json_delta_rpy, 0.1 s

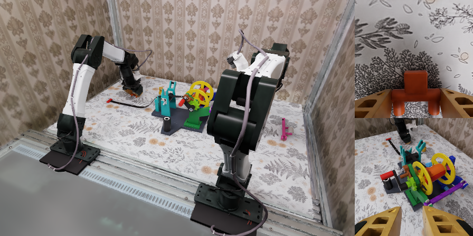R 267 -202 271, 41 79 -45, 89 -46 1, 21. L 488 331 13, 25 -4 -97, -12 -99 1, 48. Camera -405 -304 598, 76 31 -58, 38 -92 0

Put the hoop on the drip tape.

{"right": {"grip": 0.23}, "left": {"position": {"x": -2.3, "y": 0.8, "z": -0.5}, "rotation": {"roll": -0.1, "pitch": 0.2, "yaw": -3.4}, "grip": 0.46}}
